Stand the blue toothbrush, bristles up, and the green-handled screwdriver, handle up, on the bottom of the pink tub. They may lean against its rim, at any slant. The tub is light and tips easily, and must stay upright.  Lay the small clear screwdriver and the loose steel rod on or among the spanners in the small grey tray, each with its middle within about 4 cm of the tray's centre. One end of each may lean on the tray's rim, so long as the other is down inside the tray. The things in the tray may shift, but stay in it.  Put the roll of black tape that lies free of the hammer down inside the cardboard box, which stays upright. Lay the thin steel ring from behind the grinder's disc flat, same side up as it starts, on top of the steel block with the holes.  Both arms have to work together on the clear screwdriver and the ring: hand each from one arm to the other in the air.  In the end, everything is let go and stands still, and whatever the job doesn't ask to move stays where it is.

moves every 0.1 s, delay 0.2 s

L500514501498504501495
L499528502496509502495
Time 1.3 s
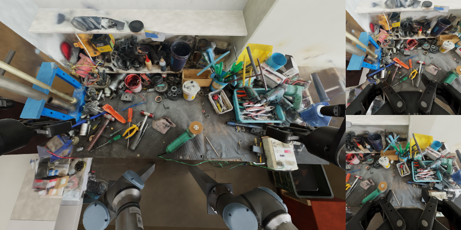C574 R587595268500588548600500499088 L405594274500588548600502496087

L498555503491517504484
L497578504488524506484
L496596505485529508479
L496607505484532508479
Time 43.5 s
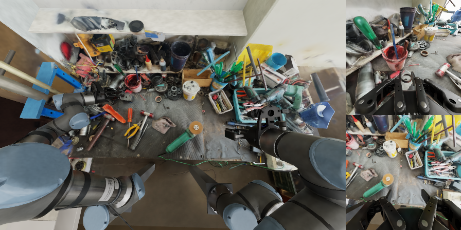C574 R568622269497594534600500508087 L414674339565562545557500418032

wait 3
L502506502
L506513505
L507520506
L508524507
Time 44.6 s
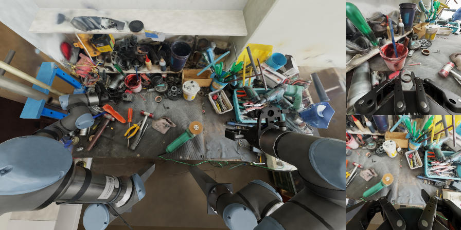C574 R568622269498594534600500508087 L416679341565562545557500418032

L501507501500500499516
L500504501500500500516
L500502500500500500516
L500501500500500500516
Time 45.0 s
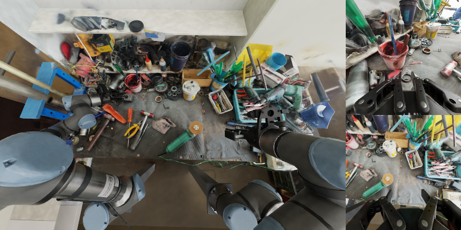C574 R568622269497594534600500508087 L416682341565562545557500418032

L500500500500500500512
hold
hold
L494494496
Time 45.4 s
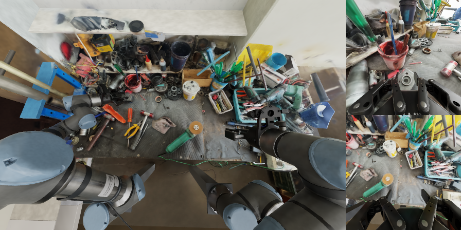C574 R568622269497594534600500508087 L416682341565562545557500418048

L488489492
L484477484497494499500
L480465477494487498500
L495467479489477497500
L511472483485469496500
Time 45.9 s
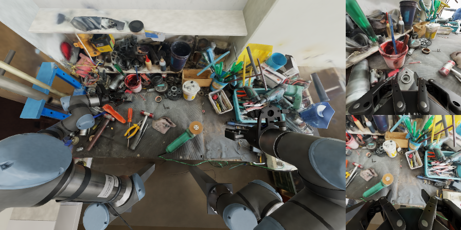C574 R568622269497594534600500508087 L415680339565562545558499418048

L528480490482463495495
L540485494480459495495
L549489497478455494493
L553490499478453494490
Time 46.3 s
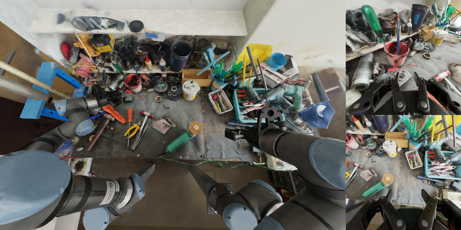C574 R568622269497594534600500508087 L416674335555566551574488434048

L556491500477451494495
L559491500476449494500
L560491499476448494495
L561490499476447494500
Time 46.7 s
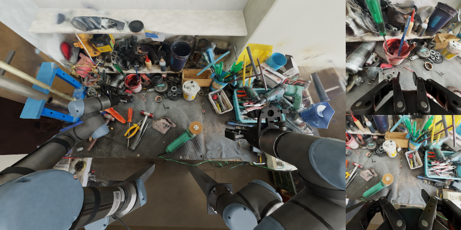C574 R568622269497594534600500508087 L428672334538575554592475470040

L562489500476447494500
L562489499476447494500
L562490499475447494500
L561492498475447494500
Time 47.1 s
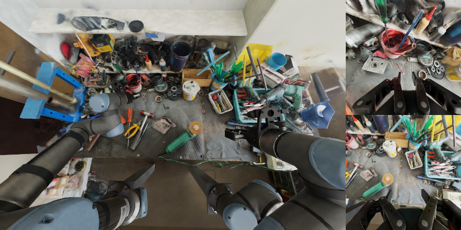C574 R568622269497594534600500508087 L443671334519585549593469518037

L558497498475447494494
L555502497475447494494
L548509497474447494491
L543516497474447494491
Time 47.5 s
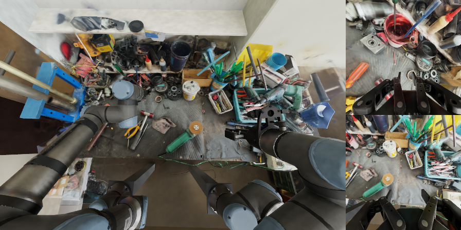C574 R568622269497594534600500508087 L458670333505594535574473562037

L533521497476452495500
L525524498479457496500
L516523498483466497500
L510521499487473497500
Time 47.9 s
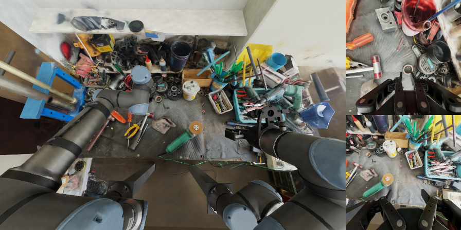C574 R568622269497594534600500508087 L468673333499599515539487591028

L505516499491481498500
L503512500494487499500
L501507500496492499500
L500503501498496500500
